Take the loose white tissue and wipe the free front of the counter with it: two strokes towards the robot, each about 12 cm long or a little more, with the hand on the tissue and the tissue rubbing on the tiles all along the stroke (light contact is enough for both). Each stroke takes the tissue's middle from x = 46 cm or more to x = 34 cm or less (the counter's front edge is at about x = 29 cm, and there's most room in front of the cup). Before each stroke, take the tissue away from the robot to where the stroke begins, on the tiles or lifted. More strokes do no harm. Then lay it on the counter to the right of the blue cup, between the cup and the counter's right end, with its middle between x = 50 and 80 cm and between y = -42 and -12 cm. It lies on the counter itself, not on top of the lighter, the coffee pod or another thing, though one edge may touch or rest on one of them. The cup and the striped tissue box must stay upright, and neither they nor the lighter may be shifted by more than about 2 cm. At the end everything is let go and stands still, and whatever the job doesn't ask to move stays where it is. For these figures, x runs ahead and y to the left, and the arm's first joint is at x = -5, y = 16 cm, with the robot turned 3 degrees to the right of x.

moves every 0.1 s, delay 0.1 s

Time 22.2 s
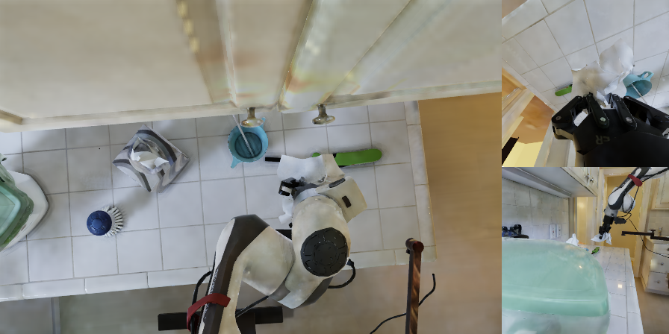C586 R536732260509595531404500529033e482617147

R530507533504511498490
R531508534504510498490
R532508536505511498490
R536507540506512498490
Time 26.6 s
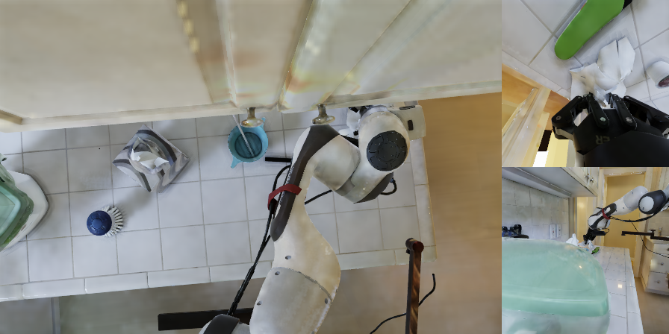C586 R579755305522590538416497554032e503672181

hold
hold
hold
hold
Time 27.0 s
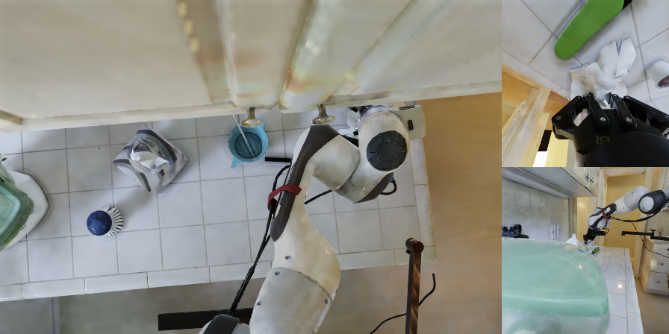C586 R579755305522590538416497554032e503672181

hold
hold
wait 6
R500500498499500499540
R500500498499500499540
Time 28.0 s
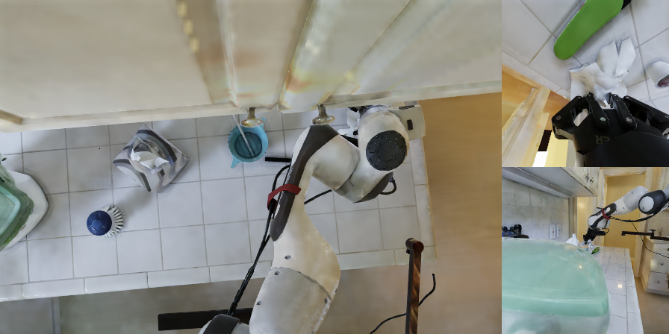C586 R579755305522590538416497554032e503672181

R500500498499500499540
R501499498499500499540
R501499498499500499537
R501498499500500500528
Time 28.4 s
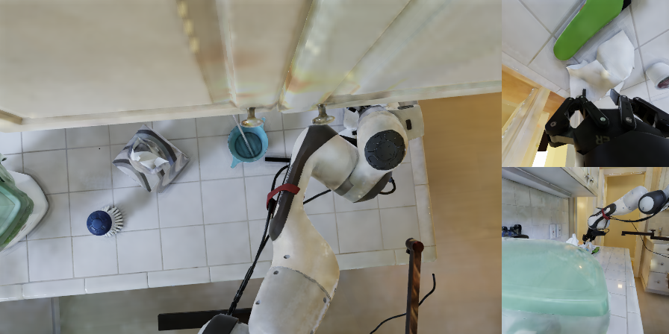C586 R578756305522590538416498554060e503672181

R500499499500500500519
R500499499500501500510
hold
hold
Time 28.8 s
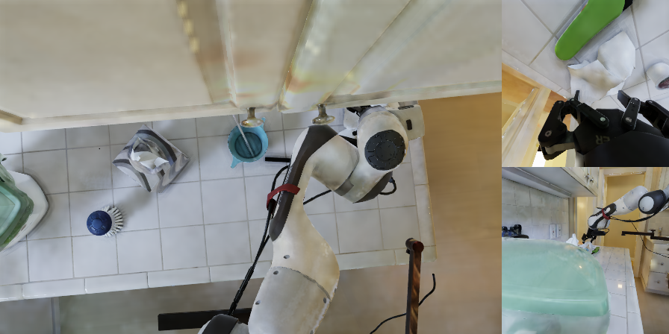C586 R579755304522590538416498554088e503672181

hold
hold
hold
hold
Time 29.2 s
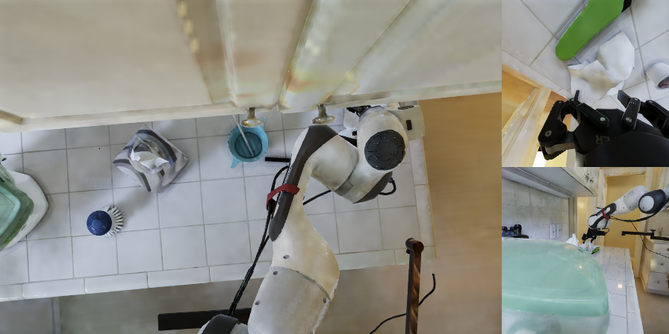C586 R579755304522590537416498554088e503671181

hold
hold
R499486497
R497472494
R490461482
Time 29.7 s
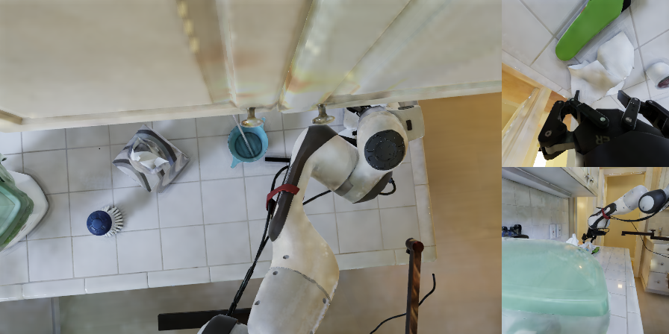C586 R579754304523590537416498555088e502669180

R483456471
R476462460
R473470454
R472478454
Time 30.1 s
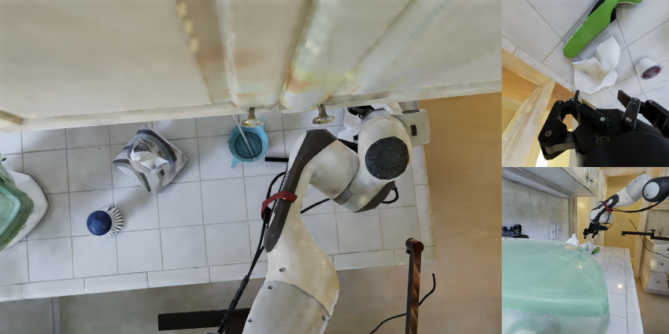C586 R577744301524589538417498556088e500658178

R477486461499497501500
R476480459499497500500
R475472457499497500500
R480475467499497500500
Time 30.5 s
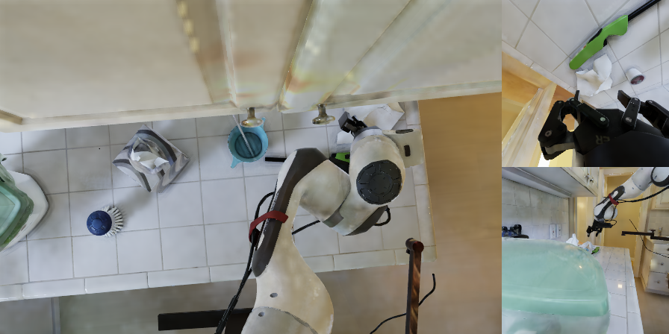C586 R570737288523590537418497557088e494641170

R485481478500497500500
R492489488500496499500
R497496496500496498500
R500499500500496498500
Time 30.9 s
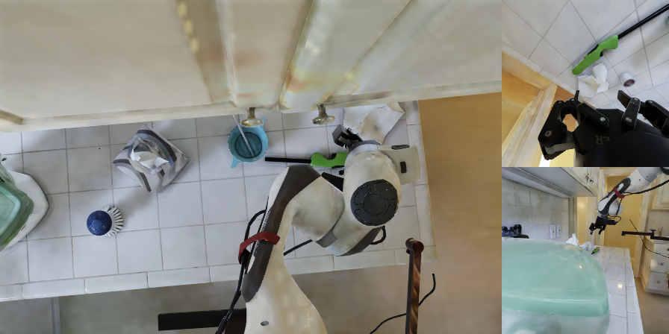C586 R566731281522590537418497557088e491633165

R501499503501497498500
R501498504501497498500
R501498504
R501498503
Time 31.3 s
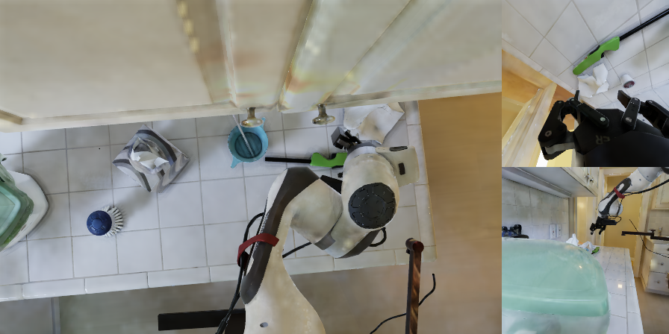C586 R566732281522590537416498555088e491632164

R501499503
R500499502
R500500502
R500500502
R500500502
R500500502
R500500502
R500500502
R500500502
R500500502
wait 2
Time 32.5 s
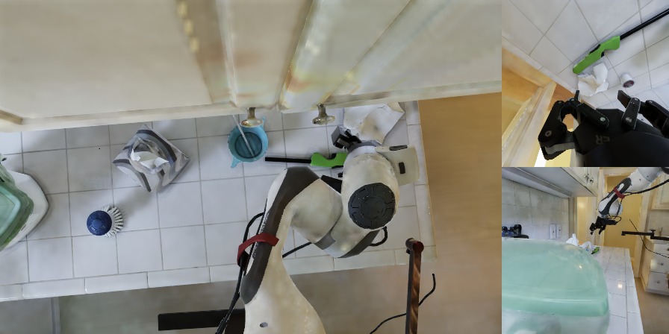C586 R566731281523590538416499554088e491632164

hold
hold
hold
hold
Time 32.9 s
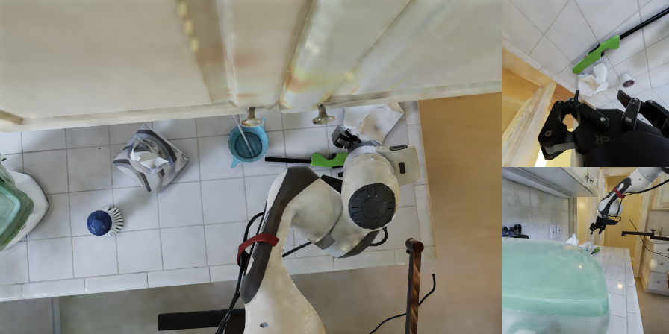C586 R566731281523590538416498554088e491632164

hold
hold
hold
hold
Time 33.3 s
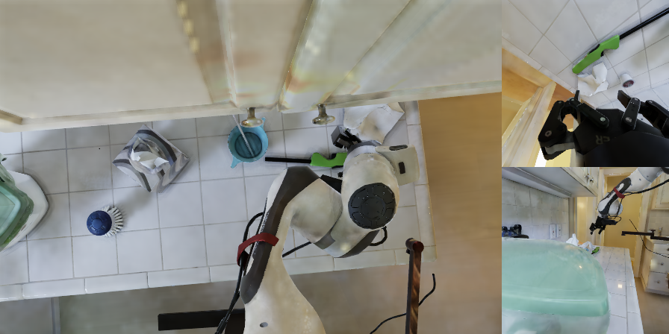C586 R566731282522590538416498554088e491632164

hold
hold
hold
hold
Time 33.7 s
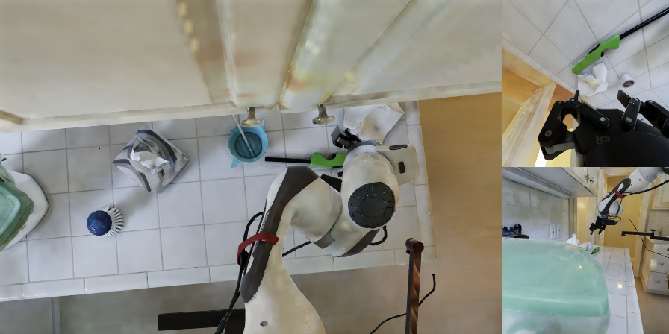C586 R566731282522590538416498554088e491632164

done
